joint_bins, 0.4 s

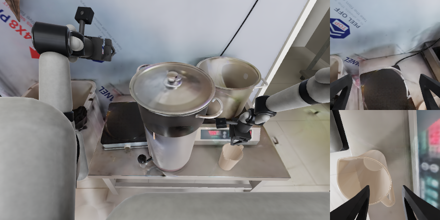R joints 59 170 39 -97 74 6 -32, 489 -253 167, 0 13 -99, 99 -16 -3, 42. L joints -15 19 18 -129 5 80 -32, 624 283 526, 85 -17 -50, -20 -98 0, 87. Torso joints 464. Base. Camera 65 59 792, 70 0 -71, 0 -100 0

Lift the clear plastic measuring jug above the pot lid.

128 128 129 128 128 129 128 122 125 128 128 128 128 130 128 248 124 128 128 128
